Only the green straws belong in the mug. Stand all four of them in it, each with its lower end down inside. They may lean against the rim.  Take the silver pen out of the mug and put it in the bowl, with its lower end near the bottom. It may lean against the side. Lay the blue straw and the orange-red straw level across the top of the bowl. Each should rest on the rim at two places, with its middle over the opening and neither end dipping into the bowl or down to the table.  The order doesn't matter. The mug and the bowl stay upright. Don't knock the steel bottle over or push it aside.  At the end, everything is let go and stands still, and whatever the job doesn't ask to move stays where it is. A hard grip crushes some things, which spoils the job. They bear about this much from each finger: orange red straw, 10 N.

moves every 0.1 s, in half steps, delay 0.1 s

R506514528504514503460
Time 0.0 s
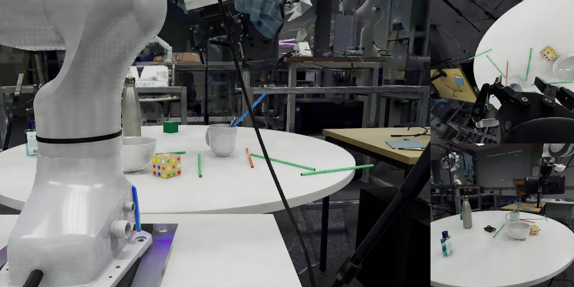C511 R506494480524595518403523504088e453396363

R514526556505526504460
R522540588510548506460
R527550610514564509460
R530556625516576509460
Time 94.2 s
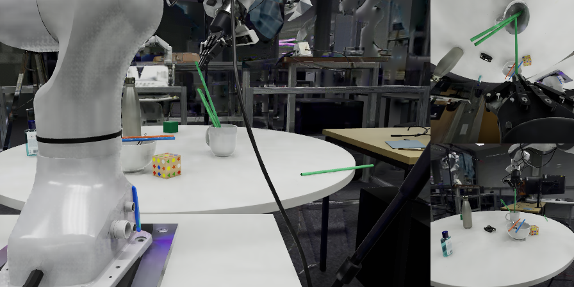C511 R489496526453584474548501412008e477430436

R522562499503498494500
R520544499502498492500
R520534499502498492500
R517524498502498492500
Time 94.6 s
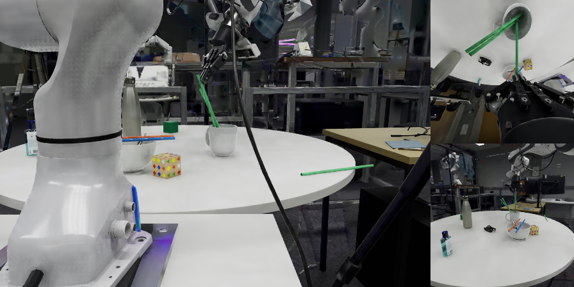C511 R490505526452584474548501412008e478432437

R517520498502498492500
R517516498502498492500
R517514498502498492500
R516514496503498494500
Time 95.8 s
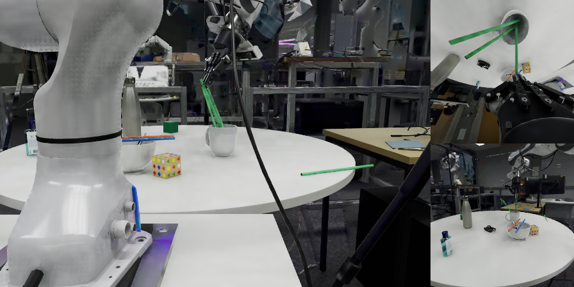C511 R492507526455586475549500413008e477431436

hold
R499504503
hold
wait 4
R501500502500500500518
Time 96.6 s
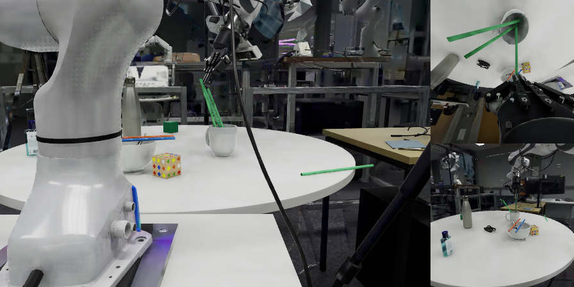C511 R492507526455586475549500413008e477431436

R501500502500500500518
R501500502500500500516
R501500502500500500506
hold
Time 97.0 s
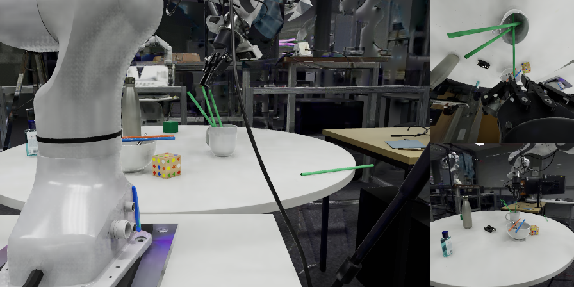C511 R492507526455586475549500413026e477431436

hold
R521484500503500496500
R541466496504502495500
R585476477509502484500
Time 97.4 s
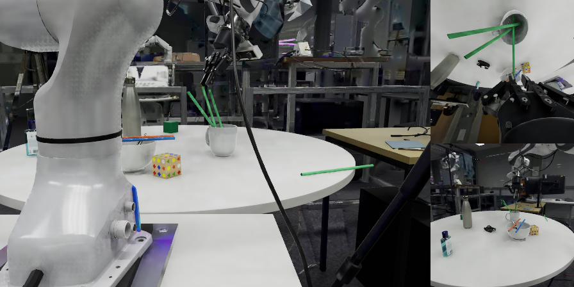C511 R494507526456587475549500413026e477430435

R621492459515504476500
R640520439519506467500
R642542422520506465500
R633560409521506464500
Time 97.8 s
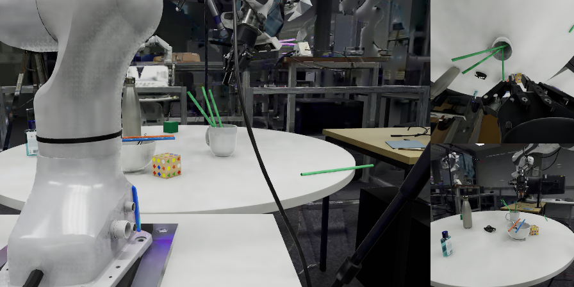C511 R513508523469594483547500412026e478426432

R621570404521506464500
R613576402521506462500
R610578401519506463500
R607580403519506463500e505452436
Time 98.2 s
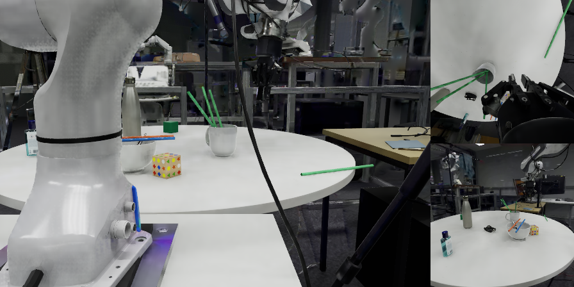C511 R540521512493600496544499410026e478418423

R607582407521506462500e514466445
R608582409521506462500
R604584415521508462500
R598582421521508462500
